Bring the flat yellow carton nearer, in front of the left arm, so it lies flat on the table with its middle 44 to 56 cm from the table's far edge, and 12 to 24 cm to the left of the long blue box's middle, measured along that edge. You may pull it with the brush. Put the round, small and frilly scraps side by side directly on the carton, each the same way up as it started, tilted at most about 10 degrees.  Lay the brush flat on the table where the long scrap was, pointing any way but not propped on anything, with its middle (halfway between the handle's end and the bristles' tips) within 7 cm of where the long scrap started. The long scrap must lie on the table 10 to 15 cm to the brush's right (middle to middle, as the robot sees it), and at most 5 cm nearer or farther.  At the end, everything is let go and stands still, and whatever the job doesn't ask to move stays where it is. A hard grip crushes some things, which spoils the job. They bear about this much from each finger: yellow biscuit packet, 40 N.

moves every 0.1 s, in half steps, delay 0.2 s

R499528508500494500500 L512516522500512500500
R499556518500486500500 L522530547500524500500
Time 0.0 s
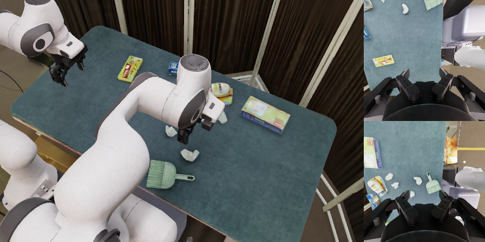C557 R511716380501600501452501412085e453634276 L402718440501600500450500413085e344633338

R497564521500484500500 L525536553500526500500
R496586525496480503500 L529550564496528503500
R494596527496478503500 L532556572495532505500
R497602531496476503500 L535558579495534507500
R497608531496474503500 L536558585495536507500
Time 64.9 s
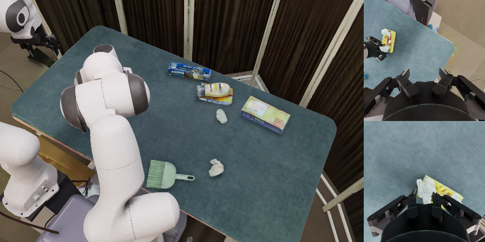C557 R430784459500600499520499402037e455653367 L365725476500600500400500500085e353626362

R501494496500500500540
R501494496500500500540
R501492496500500500528
R501490496500500500517
R511462492500500500505
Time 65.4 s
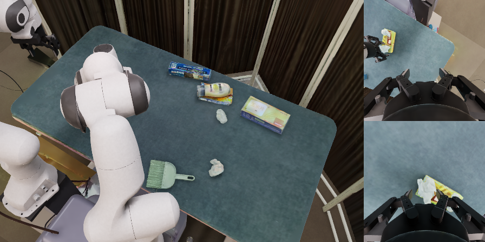C557 R430783459500600500520500402074e455653366 L365725476500600500400500500085e353626362

R523436490
R550434486
R576440479
R595456474
R577476475
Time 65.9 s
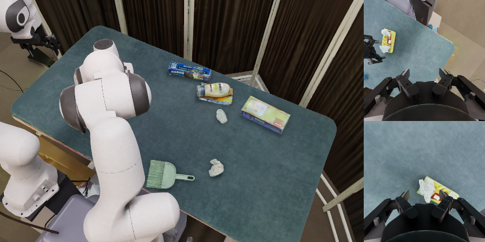C557 R433776460500600501521501402084e457649364 L365725476500600500400500500085e353626362

R577490475
R575496475
R583496476
R570496480
R574496482
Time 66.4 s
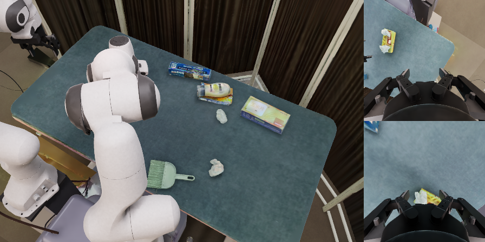C557 R449771457500600501520501402084e463644359 L365725476500600500400500500085e353626362

R576496483
R584498482
R571498486
R575500486
R577500487
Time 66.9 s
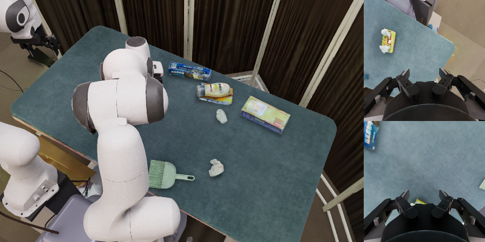C557 R464771455500600499520499402084e468643357 L365725476500600500400500500085e353626362

R585500486
R569500489
R573500488
R575500488500502500500
R583502486
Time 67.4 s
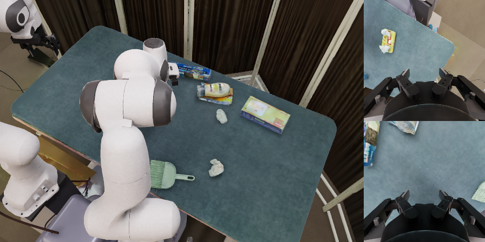C557 R480770453500600499520499402084e472642356 L365725476500600500400500500085e353626362

R569502489
R573502488
R575502490
R583502488
R569502491
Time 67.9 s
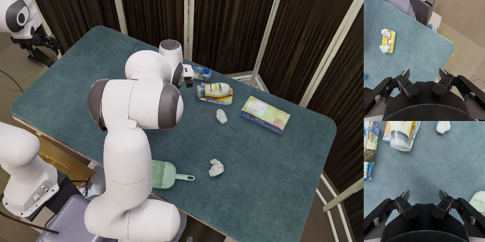C557 R494770451500600499519499402084e476641355 L365725476500600500400500500085e353626362

R574502492
R576502494
R586502494
R573502498
R577504501
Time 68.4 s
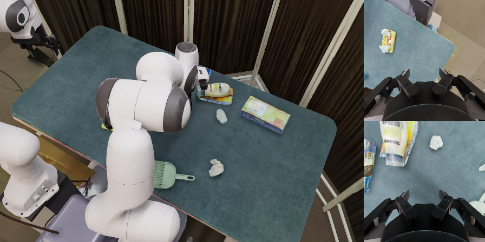C557 R509770447500600499519499402084e481641355 L365725476500600500400500500085e353626362

R579508501
R587510502
R574514504
R578520505
R580526505
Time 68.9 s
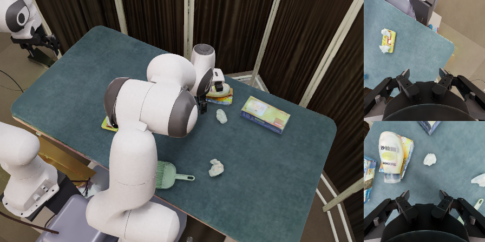C557 R524769445501600501519500402084e485642354 L365725476500600500400500500085e353626362

R584528504
R576528506
R566534507
R550536510
R538538510
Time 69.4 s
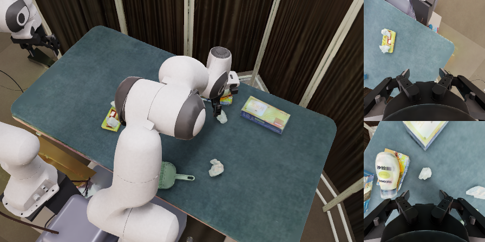C557 R538770443501600501519501402084e490644355 L365725476500600500400500500085e353626362

R532538511
R528534512
R526530512
R526528512
R524526512500502502500
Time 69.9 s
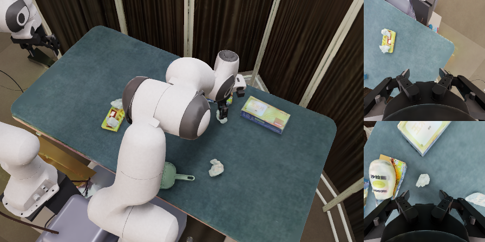C557 R544774442500600500519500402084e493647357 L365725476500600500400500500085e353626362

R524526512
R522524513
R518522513
R514520514
R510518514
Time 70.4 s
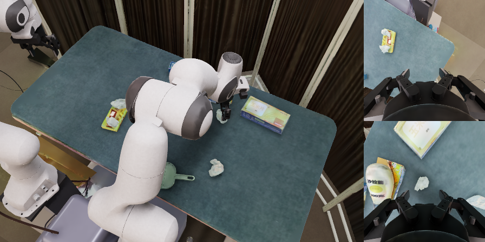C557 R547776442500600500518500402084e495648358 L365725476500600500400500500085e353626362

R509518515
R509516515
R506514511
R503508508
R499502504
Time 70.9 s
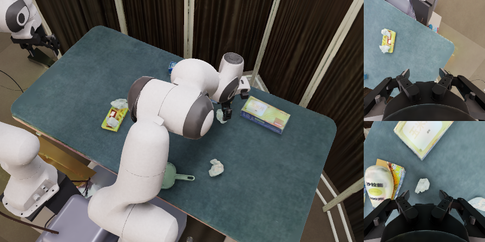C557 R548778443500600500518500402084e496650360 L365725476500600500400500500085e353626362

R496496501
R496494499
R495494497
R497494496
R497494496
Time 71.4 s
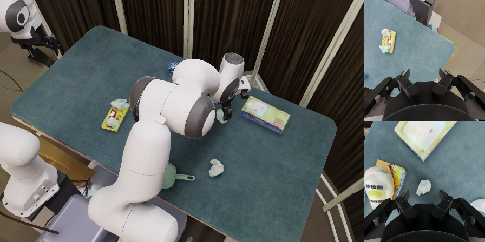C557 R549779444500600500518500402084e497651361 L365725476500600500400500500085e353626362

R497494496
R497494496
R497494496
R497496494
R497498494
R497500494
R497500492
R497500494
